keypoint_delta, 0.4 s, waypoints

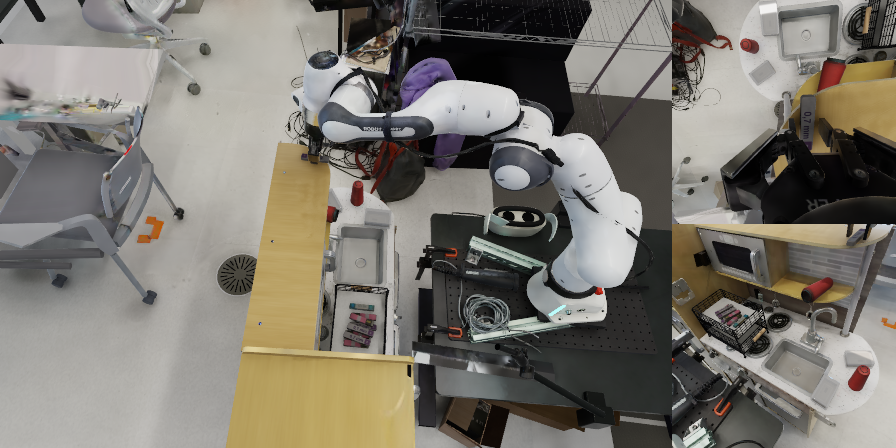R -59 1032 847, -8 100 0, -15 -1 -99, 37. Camera 1469, 0 86 51, 100 0 0

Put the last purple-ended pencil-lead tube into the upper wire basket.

R500500499500500496501500505
